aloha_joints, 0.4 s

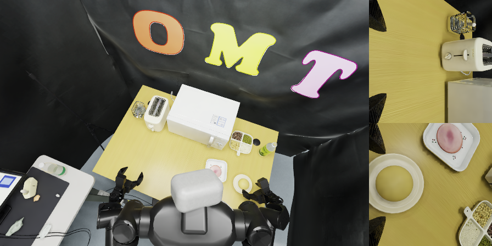R joints 47 -6 -35 -135 19 39 64, 183 -396 90, 45 21 -87, 42 -91 0, 92. L joints 55 8 29 -136 10 23 -32, 266 336 140, 78 -22 -58, -29 -96 -3, 92. Camera 56 43 1343, 41 -1 -91, 2 -100 2
[0.958, 0.131, 0.502, -2.379, 0.166, 0.394, -0.552, 1.00, 0.820, -0.107, -0.614, -2.364, 0.333, 0.675, 1.118, 1.00]

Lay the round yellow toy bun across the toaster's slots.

[0.958, 0.131, 0.502, -2.379, 0.166, 0.394, -0.552, 1.00, 0.824, -0.170, -0.547, -2.312, 0.269, 0.678, 1.003, 1.00]
